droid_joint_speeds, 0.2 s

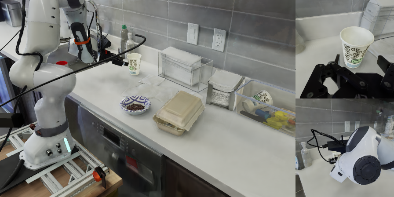R joints 29 20 7 -127 -104 125 -38, 599 238 86, 85 -34 -41, -37 -93 1, 89. Camera -344 -898 688, 61 61 -50, 71 -71 0

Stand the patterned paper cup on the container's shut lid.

[-0.10, 0.25, -0.09, 0.26, -0.17, 0.12, 0.02, 0.00]
